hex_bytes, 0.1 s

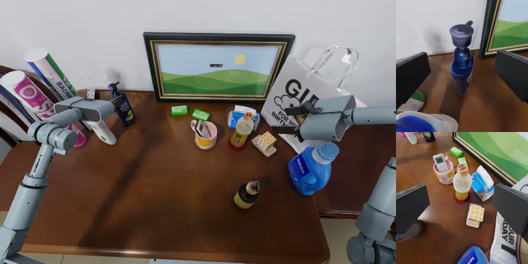R 286 503 372, -55 70 45, 64 1 77, 88. L -350 558 519, 15 51 85, 98 0 -17, 88. Base. Head 0 57. Camera 784, 1 84 54, 100 -1 0

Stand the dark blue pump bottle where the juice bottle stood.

8008008008008008000007F77F782B8007F5802000800800800800800
